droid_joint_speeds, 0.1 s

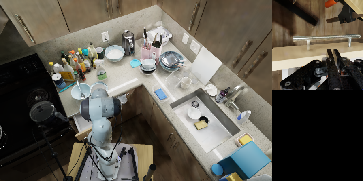R joints -50 11 61 -158 14 147 -32, 285 125 156, -34 22 -91, -47 80 37, 7. Camera -315 -212 1604, 55 0 -83, 1 -100 1

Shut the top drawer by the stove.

[0.01, -0.02, -0.27, -0.17, -0.22, -0.05, 0.17, 0.92]
